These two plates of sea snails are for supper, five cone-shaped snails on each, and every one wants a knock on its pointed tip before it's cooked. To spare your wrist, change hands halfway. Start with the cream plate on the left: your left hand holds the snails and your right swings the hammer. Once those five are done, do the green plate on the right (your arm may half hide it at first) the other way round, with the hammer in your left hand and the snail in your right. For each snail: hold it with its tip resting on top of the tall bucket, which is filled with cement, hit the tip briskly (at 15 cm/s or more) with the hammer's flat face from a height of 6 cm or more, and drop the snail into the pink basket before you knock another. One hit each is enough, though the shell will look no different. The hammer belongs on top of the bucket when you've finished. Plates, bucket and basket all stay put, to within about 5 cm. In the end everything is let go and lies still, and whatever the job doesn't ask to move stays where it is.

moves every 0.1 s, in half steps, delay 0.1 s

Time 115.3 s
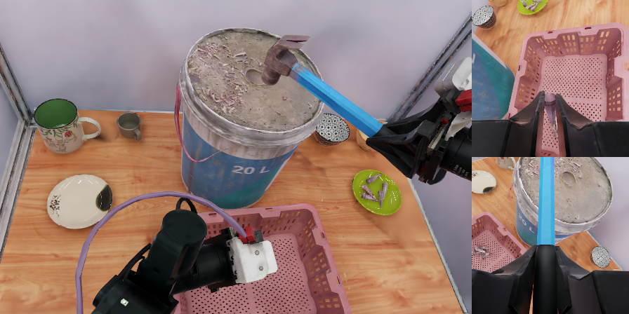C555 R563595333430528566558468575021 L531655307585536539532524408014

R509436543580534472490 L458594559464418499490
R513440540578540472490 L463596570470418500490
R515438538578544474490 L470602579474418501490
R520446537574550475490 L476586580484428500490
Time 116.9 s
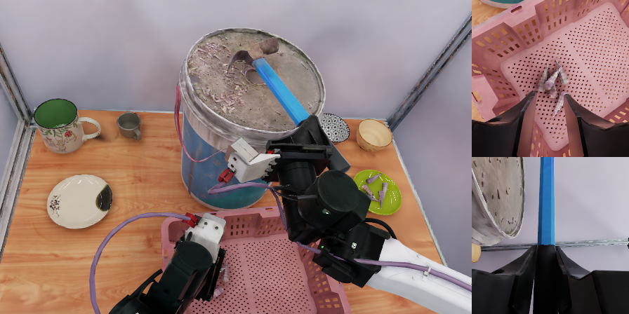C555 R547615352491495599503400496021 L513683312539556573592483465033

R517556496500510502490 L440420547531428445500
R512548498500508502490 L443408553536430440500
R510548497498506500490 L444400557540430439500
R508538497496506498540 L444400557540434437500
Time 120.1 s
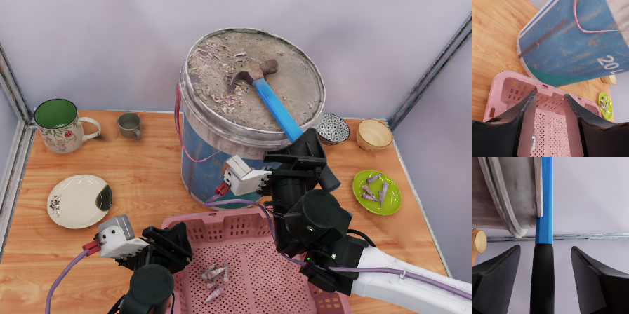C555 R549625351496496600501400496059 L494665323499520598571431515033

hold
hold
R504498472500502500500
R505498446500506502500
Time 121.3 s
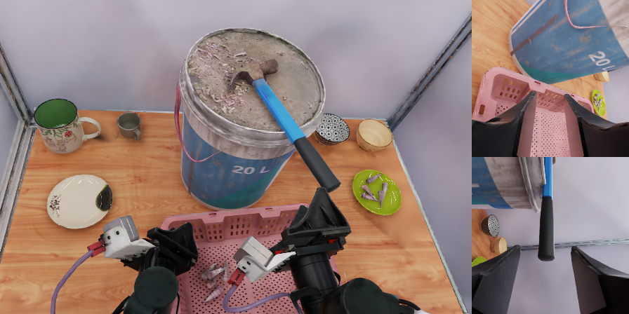C555 R550625319475499597515401503059 L500661322503517598567426510033

R628544506459498555500 L582362519532490421527
R631552533458514561500 L579368528526488421527
R619564559462530560500 L579384542519486426518
R604574570465538556500 L578392550515484431500
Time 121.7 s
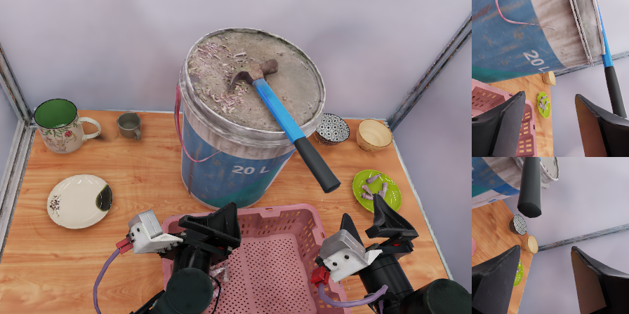C555 R571624320474504596547413516059 L517644324508503600541409499060

R592578572469542553500 L576402556512484439500
R587574576473544555500 L571412561511484447500
R583576577477546556500 L563434562508484457500
R578578581479548556500 L557454562505486464500
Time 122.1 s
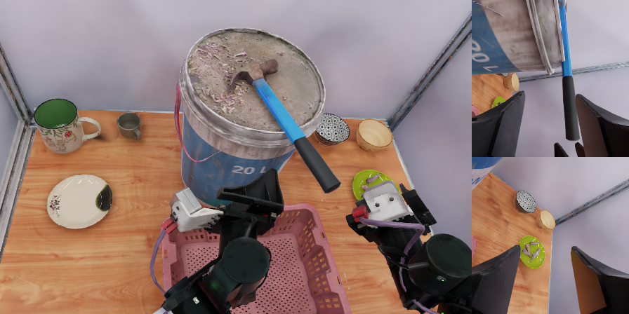C555 R588632332496511599572432511059 L532630334504497600518402496060

R576582582483548556475 L542470550503488474500
R576584584485548559475 L529480540502492482500
R578586586488548561482 L511490522502494486500
R577586588492548563500 L501494508501496490500
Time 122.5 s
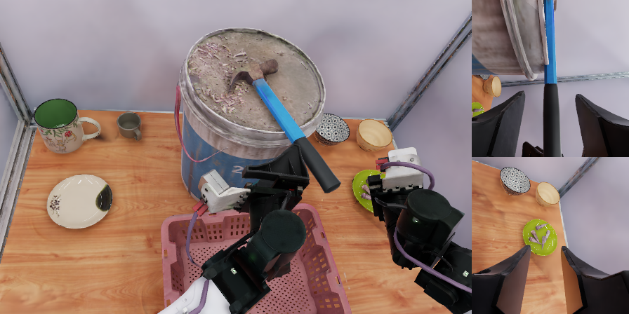C555 R602645346520522595587451493036 L541626343499496600508400496060

R573584590496550564500 L494496501501496492500
R569580595500550564500 L492498501501496494500
R562576599504548565500 L492498501501496494500
R562570601506548563500 L492498501501496494500
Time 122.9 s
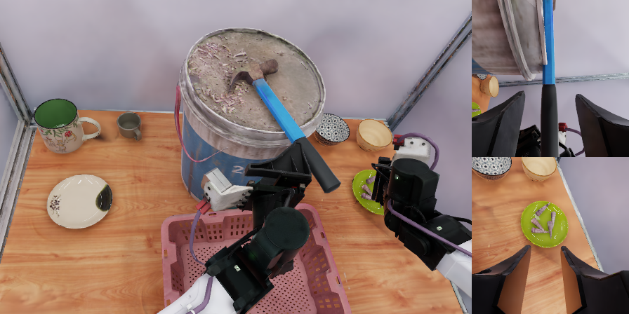C555 R615663359538537584591471471035 L541626343499496600507400496060

R560572600506548561500 L494498499501496494500
R556574602507548559500 L496498499
R552582599503548555500
R550590595501546553500
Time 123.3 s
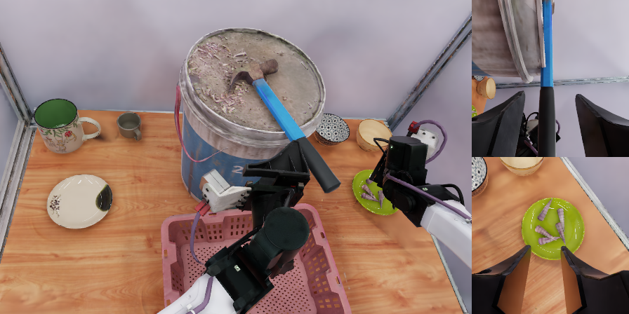C555 R625678375547550573586494449035 L540625343497495600504400495060

R548596585498544548500
R543602576496542546500
R532590550497536538500
R522576533498528530500
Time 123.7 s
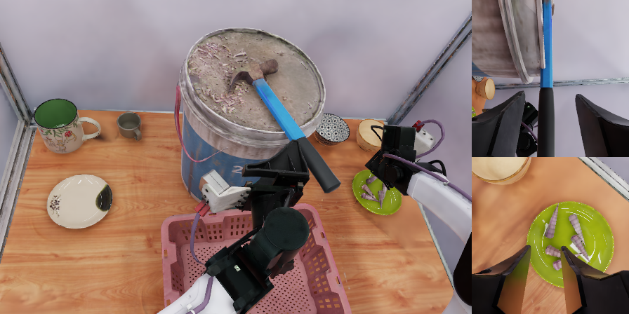C555 R632696389549562561573510432035 L540625343496495600504400495060

R513550512499520520500
R509528507502512512500
R511504507503510506500
R513494508503508504500
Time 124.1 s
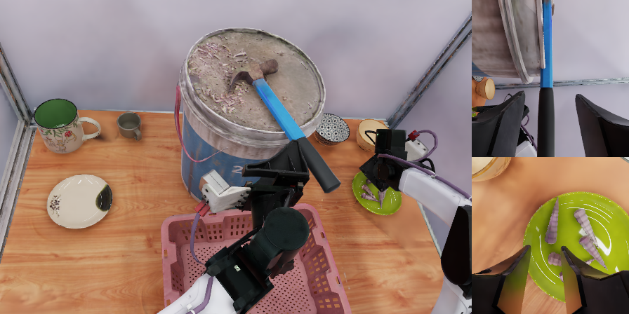C555 R633706390547568556566514427035 L540625343496495600504400495060

R513492506504506502500
R513494506502506502500
R515494506502506502500
R515494506502506500500
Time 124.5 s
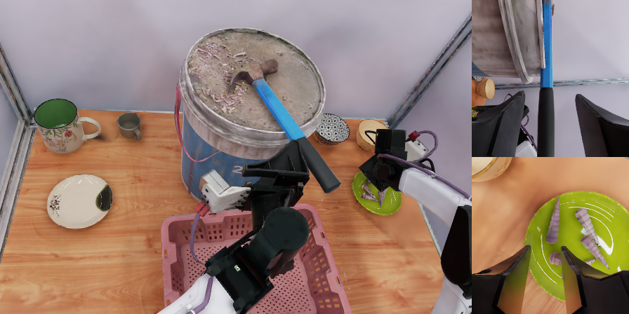C555 R633707391547568556566515426035 L540625343496495600504400495060

R513492506
R509492505
R504494502
hold
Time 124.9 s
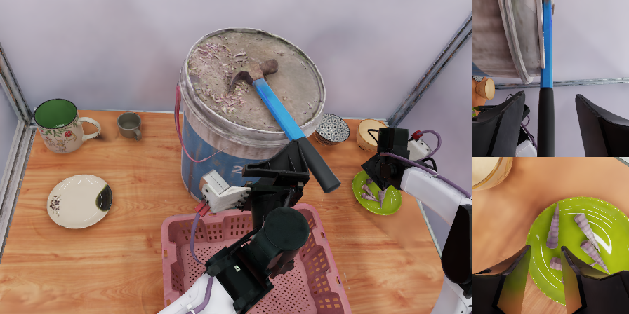C555 R634706392548568556564517425035 L540625343496495600504400495060

R503504494
R503504494
R503502494
R502502496
